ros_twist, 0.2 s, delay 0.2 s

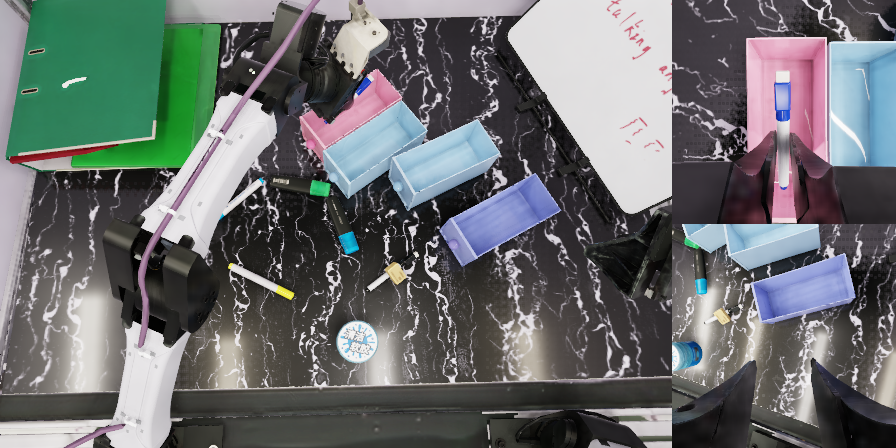R 253 -292 261, 68 35 -64, 24 -94 -25, 42. L 545 1 107, 43 -62 -66, -82 -57 0, 9. Camera 141 26 762, 27 0 -96, -2 -100 -1

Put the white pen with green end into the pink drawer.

right_twist: {linear: {x: 0.012, y: 0.184, z: -0.149}, angular: {x: -0.44, y: 0.59, z: 0.50}}
right_gripper: {position: 0.035}
left_twist: {linear: {x: -0.007, y: 0.005, z: -0.031}, angular: {x: -0.01, y: 0.01, z: 0.00}}
left_gripper: {position: 0.021}
